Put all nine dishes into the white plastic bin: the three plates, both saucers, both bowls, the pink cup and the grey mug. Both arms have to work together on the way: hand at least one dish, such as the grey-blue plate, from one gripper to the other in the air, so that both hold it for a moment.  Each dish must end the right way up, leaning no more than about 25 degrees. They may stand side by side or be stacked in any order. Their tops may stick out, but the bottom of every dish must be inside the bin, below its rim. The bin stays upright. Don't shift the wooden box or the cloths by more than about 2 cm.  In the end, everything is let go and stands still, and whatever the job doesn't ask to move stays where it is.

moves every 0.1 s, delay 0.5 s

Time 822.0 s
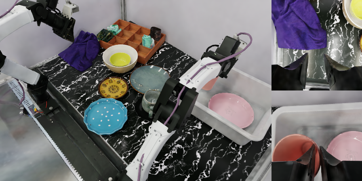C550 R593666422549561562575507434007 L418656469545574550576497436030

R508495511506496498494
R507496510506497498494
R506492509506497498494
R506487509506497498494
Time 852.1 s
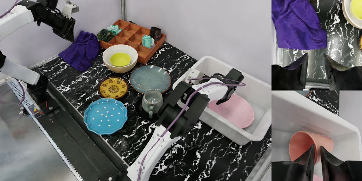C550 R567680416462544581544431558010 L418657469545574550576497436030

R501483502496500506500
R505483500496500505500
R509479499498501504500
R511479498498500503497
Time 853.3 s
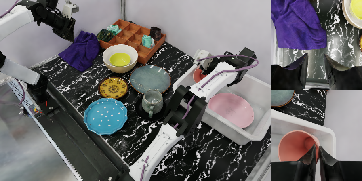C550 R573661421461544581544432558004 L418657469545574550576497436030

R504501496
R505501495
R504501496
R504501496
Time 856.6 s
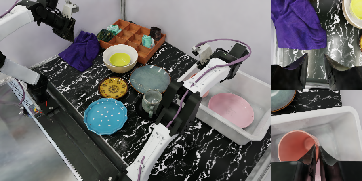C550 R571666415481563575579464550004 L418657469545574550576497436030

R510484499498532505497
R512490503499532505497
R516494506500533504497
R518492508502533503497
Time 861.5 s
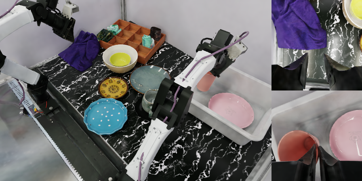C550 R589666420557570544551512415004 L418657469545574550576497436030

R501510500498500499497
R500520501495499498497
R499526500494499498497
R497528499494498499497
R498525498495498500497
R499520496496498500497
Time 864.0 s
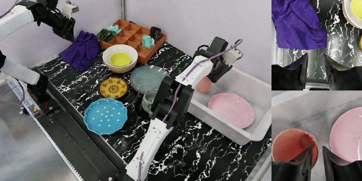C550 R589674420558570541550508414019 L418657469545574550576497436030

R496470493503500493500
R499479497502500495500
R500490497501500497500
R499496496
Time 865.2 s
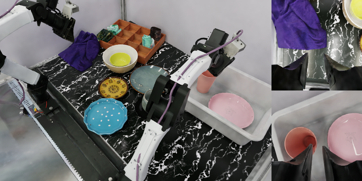C550 R588661418564564543549509414019 L418657469545574550576497436030

R499491496
R499491496
R499491496
R499491496
R499492496
R499492497
R499494498
R500498499
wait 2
R488499499498497498500
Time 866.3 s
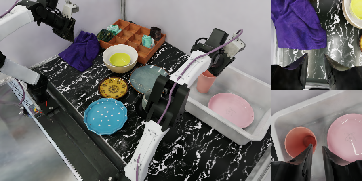C550 R588660418564563543550509414019 L418657469545574550576497436030

R477497498497495496500
R463496496496493496500
R456491498497492494500
R460490499498492494500
R462493497497493494500
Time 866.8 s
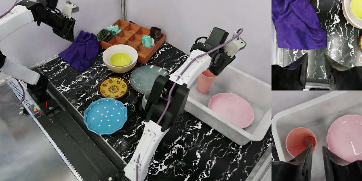C550 R588659417565563543550509414019 L418657469545574550576497436030

R463498496496493495500
R461503494495493496500
R471504496496495497500
R471503496497495496514
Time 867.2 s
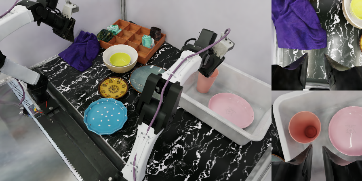C550 R575660415563564545556503417019 L418657469545574550576497436030

R470502495497495496514
R462505492496493496511
R471502495497494497500
R469501496497494497500
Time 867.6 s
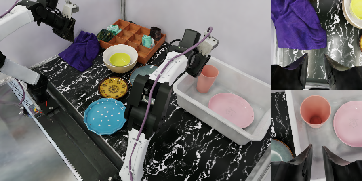C550 R562658414561563547563497422019 L418657469545574550576497436030

R470503495497495496500
R462508491495494496500
R470507493496495497500
R470506493495495497500
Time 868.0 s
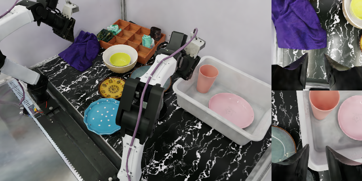C550 R551659411560563549568493427033 L418657469545574550576497436030

R472508489494495497500
R466514484491495497500
R468514485491495498500
R466512487492495498500
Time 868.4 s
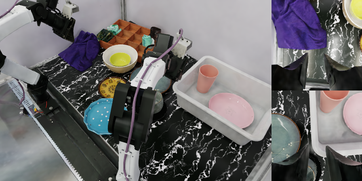C550 R539659409558562552573489432033 L418657469545574550576497436030

R466513485492496498500
R461515483492495498500
R470513486493497499500
R470512486493497498500
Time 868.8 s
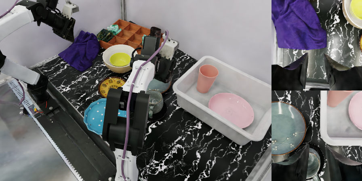C550 R529659407556562555577485438033 L418657469545574550576497436030

R470513485493497498500
R463515483492496497500
R456515482492494497500
R457514482492495496500
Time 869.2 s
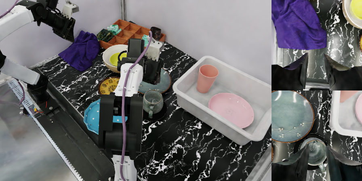C550 R517660405553562557582480446033 L418657469545574550576497436030

R460515481492495496500
R462520481491496495500
R463524481489496494500
R464527482488496493500
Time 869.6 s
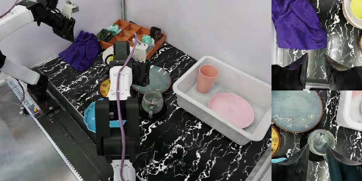C550 R505661403550562560585477453033 L418657469545574550576497436030

R476526485489498494500
R476523487490498494500
R473517488492498494500
R465513489494496494500
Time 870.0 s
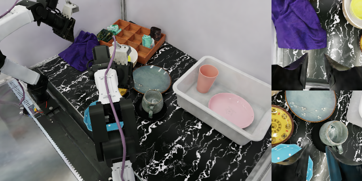C550 R489662399546563563589472463033 L418657469545574550576497436030

R471510492495497495500
R472510493495498495500
R472510492495498494500
R465513490495496493500
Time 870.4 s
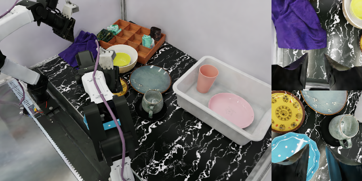C550 R478666396543564563590467472033 L418657469545574550576497436030

R472513490495497493500
R473515489495497493500
R474514490495498493500
R467515490495496492500
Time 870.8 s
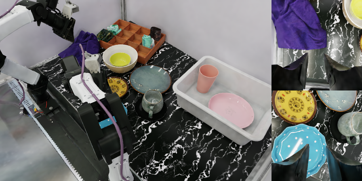C550 R467667393540564565591464480033 L418657469545574550576497436030

R474514492496497493500
R476518490496497493500
R478521490496497492500
R473524490496496492500
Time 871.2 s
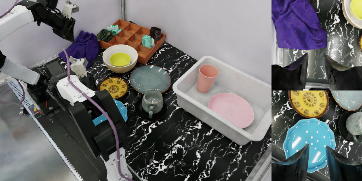C550 R455670390537565567591461488033 L418657469545574550576497436030

R472531490495495491500
R479533491496496492500
R487530495497498493500
R491526498499499495500
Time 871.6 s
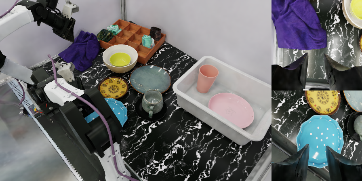C550 R445673387533565568591458496033 L418657469545574550576497436030

R498525500499500495500
R504525500499501495500
R509526500499502495500
R511525500498502494500
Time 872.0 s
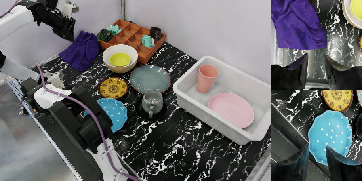C550 R436680383531566568588453506033 L418657469545574550576497436030

R511524500498502494500
R510523501498501494500
R512523501498501494500
R512522501498501494500
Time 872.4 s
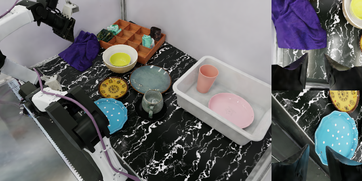C550 R433684383529566570589454507033 L418657469545574550576497436030

R512519501497502494500
R511516501497502494500
R511514501497502494500
R512514500497503494500
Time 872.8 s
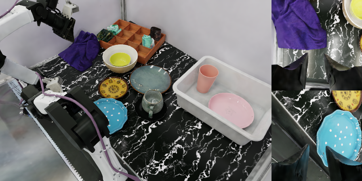C550 R433687383528565570589455507033 L418657469545574550576497436030

R512515500497503493500
R512515500497503493500
R512515500497503493500
R512514500497503494500
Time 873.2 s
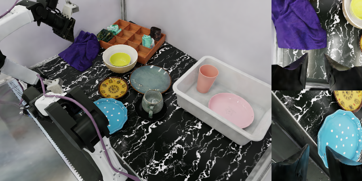C550 R433689383528565571589455507033 L418657469545574550576497436030

R512513500497503494500
R512513500497503494500
R512513500497503494500
R512513500497503494500
R512513500497503494500
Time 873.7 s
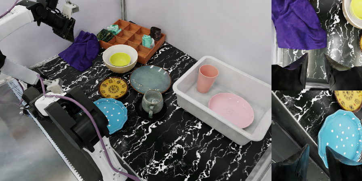C550 R433689383528565571589454507033 L418657469545574550576497436030

R511511500497502494500
R509507499498502495500
R506502499499501497500
R504499498
R503499498
R503499498
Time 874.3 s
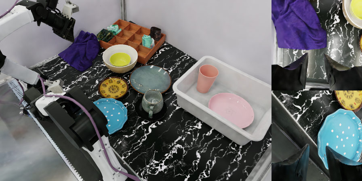C550 R434691384530565570588453507033 L418657469545574550576497436030

R503499498
R503499498
R503499498
R503499498
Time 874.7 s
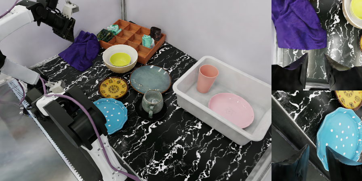C550 R435692384532565569587451507033 L418657469545574550576497436030

R503499498
R502499499
R502499499
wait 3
R503509501
R506519501499500500500
R509524501
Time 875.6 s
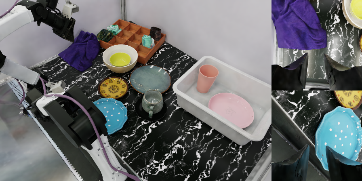C550 R436692383533565568586450507033 L418657469545574550576497436030

R509525502
R505521504
R502517505501499503500
R500514505501498503500
R500514504500498503500
R499513503500498503500
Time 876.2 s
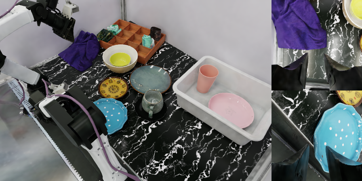C550 R439696383535566567585448506033 L418657469545574550576497436030

R498512502500498503500
R497510501499498502500
R496508501499498502500
R495507502499498502468
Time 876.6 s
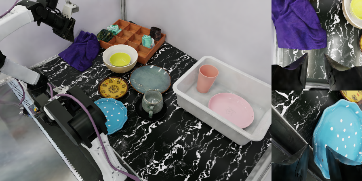C550 R442700383535565567585448506033 L418657469545574550576497436030

R495507501499498502468
R498505502499499501477
R500505500499500501485
R500505500499500501486
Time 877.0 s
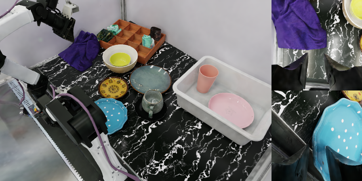C550 R443702384535565568586449505033 L418657469545574550576497436030

R499505500499500502486
R502486504503501499490
R506467508506502497490
R510452509508503496490
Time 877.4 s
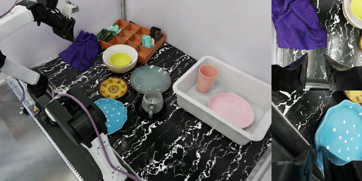C550 R441702384533565568586449507015 L418657469545574550576497436030

R513438510509503495490
R516429510511504496491
R519426509511506496491
R523432506510506494491
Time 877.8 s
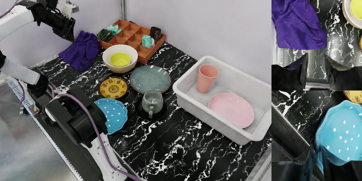C550 R442702384534565568585448507013 L418657469545574550576497436030

R525438505509506492491
R522450505509505491491
R517458506509504491491
R512462508510503492491
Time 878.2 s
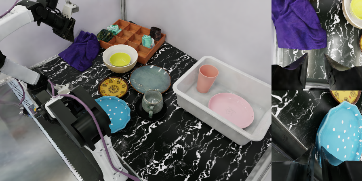C550 R444694384535564568585448505010 L418657469545574550576497436030

R510463510511502493491
R509463511511502494491
R508463512512502494491
R508463512512502494491
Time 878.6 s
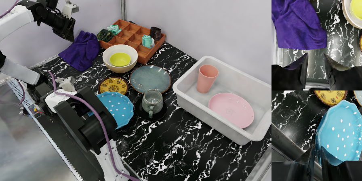C550 R448686383538565566585447503010 L418657469545574550576497436030

R508463512512502494491
R508463512512502494491
R508463512512502494491
R508463512512502494491
R508463512512502494491
R508465511511502494491
R509470509510502494491
R510480506507501493491
R509490503504501493491
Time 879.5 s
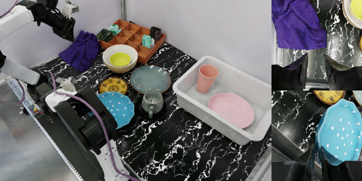C550 R448686382539565565584446503010 L418657469545574550576497436030

R509495502503501493491
R508495502503501493491
R508495502503501493491
R517486500503503492491
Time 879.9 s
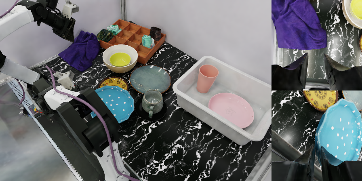C550 R448679384539561569585447498010 L418657469545574550576497436030

R525477498503505490491
R538464495504507489491
R547454493505509487491
R555448492505510486491
R559448492503509485491
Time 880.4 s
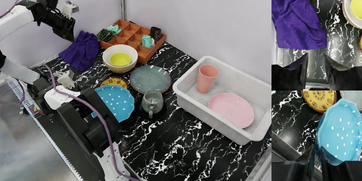C550 R448678385539560570585447498010 L418657469545574550576497436030

R559459492500508485491
R558469491497507486491
R545480493496505488491
R542483499498504490491
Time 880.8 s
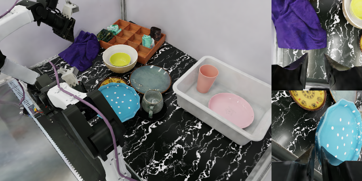C550 R456671383544559568583444494010 L418657469545574550576497436030

R541484504499503492491
R537486507500503494491
R539487508501503496491
R537490510501501497491
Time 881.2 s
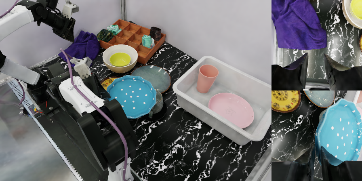C550 R472658381553555564579441485010 L418657469545574550576497436030

R532493512500500498491
R533492514500499499491
R531490517501498500491
R529489520502497501491
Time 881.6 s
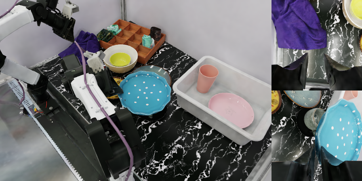C550 R484651381559553561576439480010 L418657469545574550576497436030

R531486522504497501491
R532484524506497501491
R529482526507496502491
R531482530508496502491
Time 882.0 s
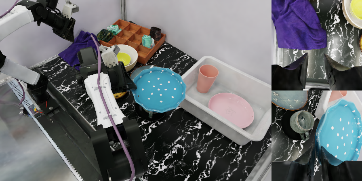C550 R497646382563552558574438475010 L418657469545574550576497436030

R532483534508495502491
R530484537508494502491
R532486539508494501491
R533488541508493501491
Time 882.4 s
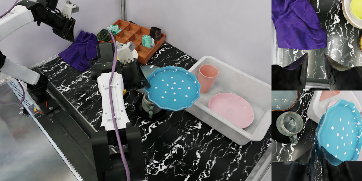C550 R510645382565553554573437474010 L418657469545574550576497436030

R530488541509493501491
R534484541511493501491
R536479542513492501491
R528478541514492500491
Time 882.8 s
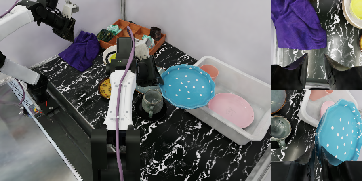C550 R522642383566555551573438472010 L418657469545574550576497436030

R530477541514492500491
R531477542514492499491
R533478543515492500491
R535479541515492499491
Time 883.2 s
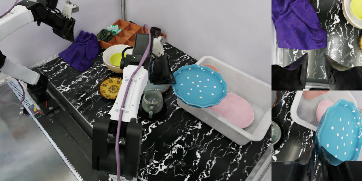C550 R534643386565558549575439473010 L418657469545574550576497436030

R535480540515492499491
R536479541515491499491
R541480541515491500491
R545483539514492501491
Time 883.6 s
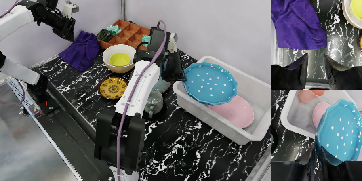C550 R543641388564560549576442472010 L418657469545574550576497436030

R539486536513492501491
R540489536513491502491
R540491537514490502491
R538488539515490502491
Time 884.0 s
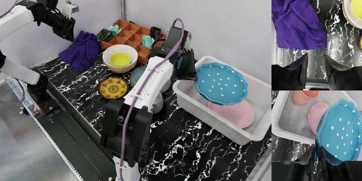C550 R554642389562562548578445470010 L418657469545574550576497436030

R541492538517492502491
R541495537518493504491
R535495536518492503491
R535501535517493505491
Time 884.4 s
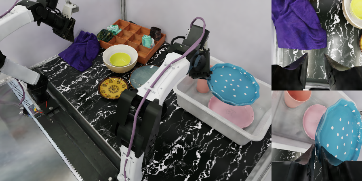C550 R566643391559565547581450468010 L418657469545574550576497436030

R532505534517493506491
R527502535517493505491
R524503534517493504491
R520502533517493503491
